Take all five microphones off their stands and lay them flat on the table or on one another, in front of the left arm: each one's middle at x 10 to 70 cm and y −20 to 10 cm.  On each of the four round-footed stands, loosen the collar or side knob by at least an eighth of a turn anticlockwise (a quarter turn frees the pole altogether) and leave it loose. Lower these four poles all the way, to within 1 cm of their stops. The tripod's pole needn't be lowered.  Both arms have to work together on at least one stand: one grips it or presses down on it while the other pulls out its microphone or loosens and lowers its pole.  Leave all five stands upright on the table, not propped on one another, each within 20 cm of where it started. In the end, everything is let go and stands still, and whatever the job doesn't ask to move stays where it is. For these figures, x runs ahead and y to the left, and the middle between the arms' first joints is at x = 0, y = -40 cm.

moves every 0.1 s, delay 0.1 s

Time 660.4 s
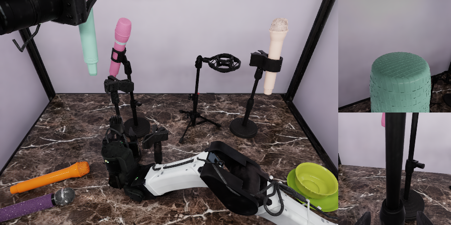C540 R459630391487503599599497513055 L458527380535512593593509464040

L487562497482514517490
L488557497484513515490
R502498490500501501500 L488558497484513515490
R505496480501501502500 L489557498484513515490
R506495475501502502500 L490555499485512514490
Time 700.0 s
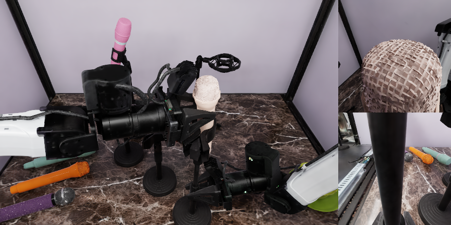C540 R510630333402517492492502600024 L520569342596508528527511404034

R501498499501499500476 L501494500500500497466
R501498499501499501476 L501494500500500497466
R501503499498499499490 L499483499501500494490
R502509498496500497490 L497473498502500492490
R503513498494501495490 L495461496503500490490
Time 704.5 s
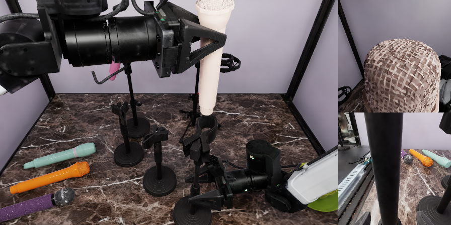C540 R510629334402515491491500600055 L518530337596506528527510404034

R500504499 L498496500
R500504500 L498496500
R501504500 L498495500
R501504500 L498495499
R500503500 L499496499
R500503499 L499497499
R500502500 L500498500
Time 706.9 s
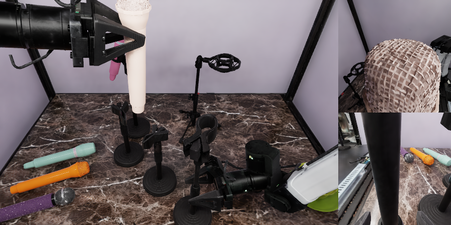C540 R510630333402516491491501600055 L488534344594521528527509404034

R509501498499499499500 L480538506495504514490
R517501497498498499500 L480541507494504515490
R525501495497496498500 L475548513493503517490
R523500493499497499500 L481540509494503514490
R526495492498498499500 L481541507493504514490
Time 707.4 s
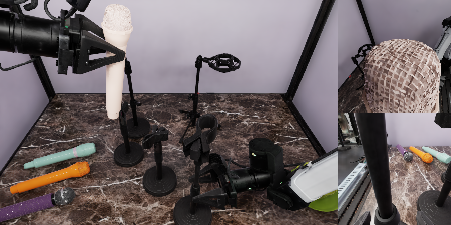C540 R514629335402517491491504600055 L477544352588536531529510405034

R530492492497499500500 L480541506493505514490
R536487496496502500500 L474544511493503515490
R528491495 L480538506493504512490
R518487492497501500500 L481539505492504512490
R511484491495502500500 L479540506492505512490
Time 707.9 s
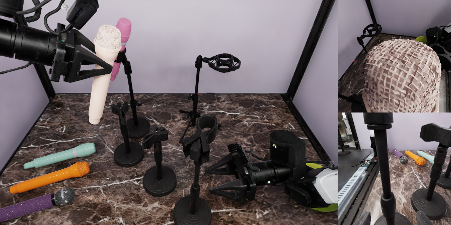C540 R523621336401514494495504600055 L469554358583547531529510405034

R510476494495505501500 L474543511491503513490
R509480497496505501500 L481538507491504511490
R506478501496507501500 L482541507490504511490
R503475503496508500500 L483544509489505511490
R502465504498508501500 L478550515488503513490
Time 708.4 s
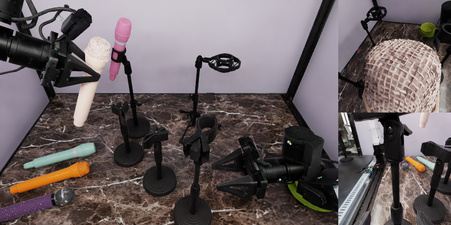C540 R525613333401511497497505600055 L461561363578554532530512406034

R502470503499507502500 L484545512488503511490
R501474501500505502500 L484545510487504511490
R501479498499504501500 L482545510487504511490
R500471496502504503500 L477549514486503512490
R500471497503503503500 L482543509487503510490
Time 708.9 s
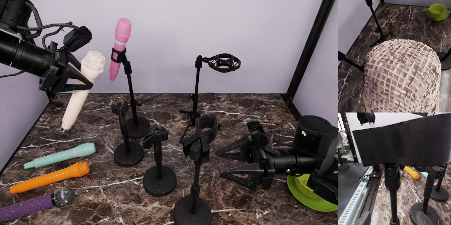C540 R526600334400507502502503600055 L452572371569565532532512406034

R500483499502503502500 L483544508487503510490
R500497502 L481544508487503511490
R500504502498503499500 L476549513486502513490
R500503502 L480545510486501511490
R500502501 L479546510486501512490
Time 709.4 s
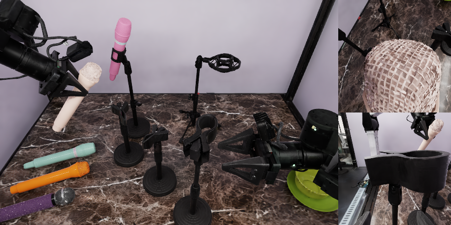C540 R526594333400504504504501600055 L444584380560575528532510406034

R500502501 L478543508487501512490
R500502500 L474547511486501514490
L479543508486501512490
L479543508486501513490
R500503500 L479540508487501513490
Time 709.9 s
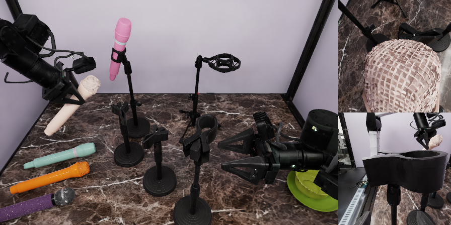C540 R526594333400504505505500600055 L438596386550583524532508405034

R500503500 L475542510487500514490
R500503499 L479536507488500512490
R500503499 L479538506487500512490
R500503499 L479538507487501513490
R500502500 L476542510486500515490
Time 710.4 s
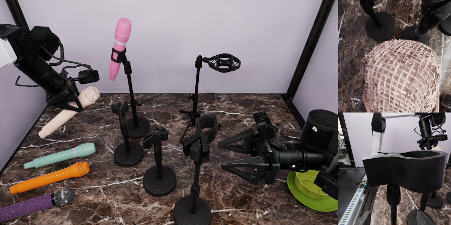C540 R526594333400504506506501600055 L432607392538591519532507405034

L479537505487500513490
L478539503486500513490
L478539503487500514490
L476543506486500516490
L480538502487500513490
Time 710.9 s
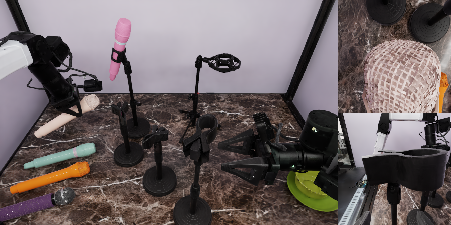C540 R526594333400504506506501600055 L425620400521597513532506405034

L479540502487500513490
L479539503487500514490
L477543507487500516490
L478549509487500516490
L478552506487500516490
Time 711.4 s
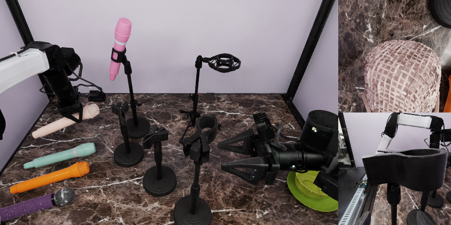C540 R526594333400504506506501600055 L420634406505600507532505405034

L482543503489501514490
L486541502491501511490
L490542501492501508490
L493542496492501505490
L495545490491501504490
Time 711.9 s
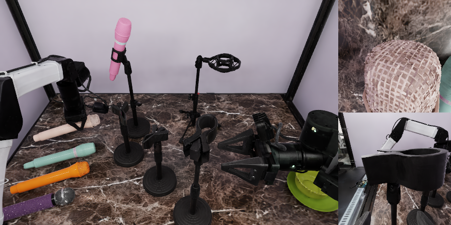C540 R526595333400504506506501600055 L416647412495600505533507406034

L496542483489501503490
L496538480488501503490
L495529480488501502522
L495523479488501502522
L495519476487501502521
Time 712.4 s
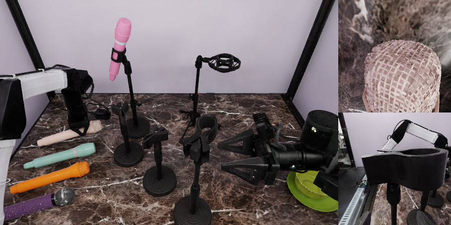C540 R526595333400504506506501600055 L416654412494600505532507406054

L495518473486501502500
L496512473485501502500
L496507473485501502500
L497503474486502502500
L497500476487502501500
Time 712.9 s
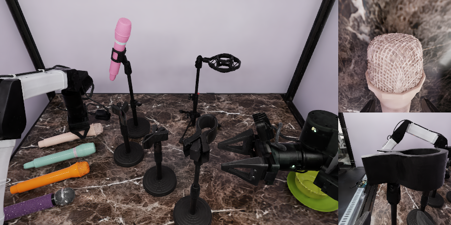C540 R526595333400504506506501600055 L416654412494600504532506406055

L497498478487502501500
L497496478488501501500
L498495479488501501500
L498498477488501501500
L497499478488501501500
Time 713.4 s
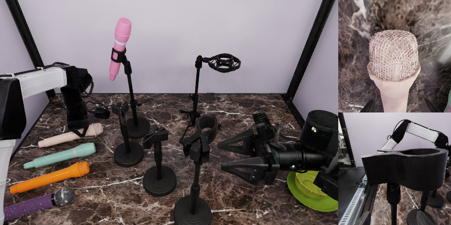C540 R526595333400504506506501600055 L415651411493600503532505405055

L497501479488501501500
L497502479489501501500
L498503480489501501500
L497504479489501501500
L497504479489501501500
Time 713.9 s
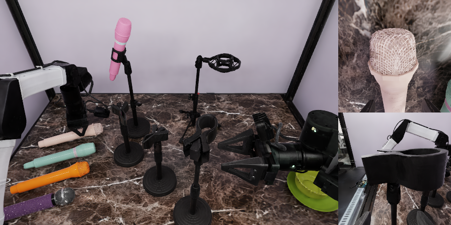C540 R526595333400504506506501600055 L415650411493600502532504405055

L497504480489501501500
L499504483491501500500
L499505486492501500500
L500506489494501500500
L500506492495500500500
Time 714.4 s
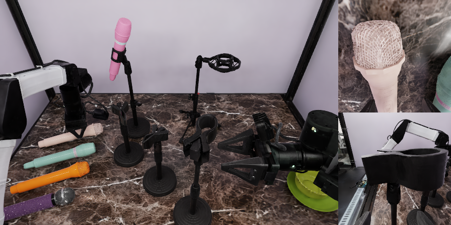C540 R526595333400504506506501600055 L415650407492600495531497405055

L501503497
L500502498
L501502498
L500502498
L501502498
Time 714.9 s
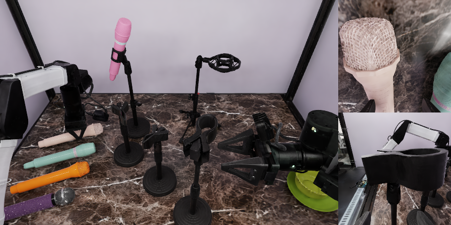C540 R526595333400504506506501600055 L415651406492599493531496405055

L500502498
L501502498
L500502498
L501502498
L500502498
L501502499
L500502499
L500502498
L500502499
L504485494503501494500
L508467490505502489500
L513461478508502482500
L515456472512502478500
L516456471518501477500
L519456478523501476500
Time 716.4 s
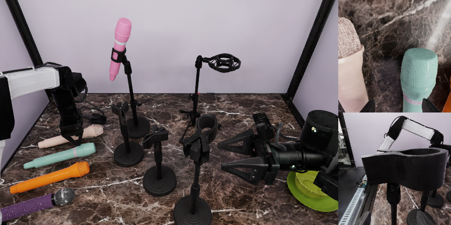C540 R526595333400504506506501600055 L418646391509599488531486406055

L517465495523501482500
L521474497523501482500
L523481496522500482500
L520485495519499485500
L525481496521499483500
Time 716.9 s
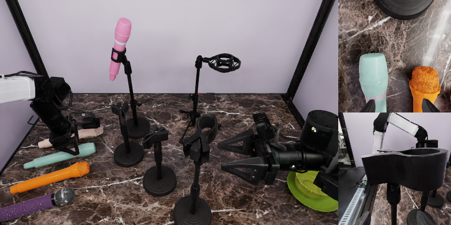C540 R526595333400504506506501600055 L423643380528596498529490405055

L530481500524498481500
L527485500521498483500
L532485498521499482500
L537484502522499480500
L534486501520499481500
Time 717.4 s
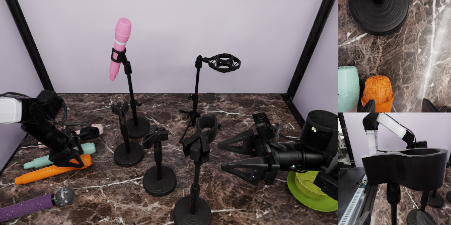C540 R526595333400504506506501600055 L431645369546588509530494405055

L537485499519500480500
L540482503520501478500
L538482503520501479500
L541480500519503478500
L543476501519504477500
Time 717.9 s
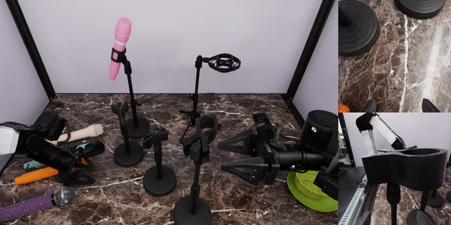C540 R526595333400504506506501600055 L442650359561578512527494404055

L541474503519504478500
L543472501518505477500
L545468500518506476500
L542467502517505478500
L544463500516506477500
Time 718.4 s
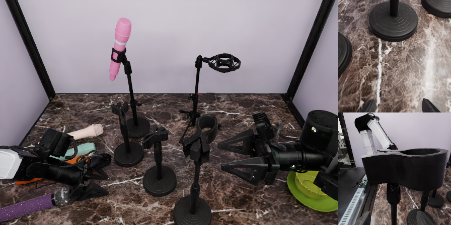C540 R526595333400504506506501600055 L455651350576564510517495402055

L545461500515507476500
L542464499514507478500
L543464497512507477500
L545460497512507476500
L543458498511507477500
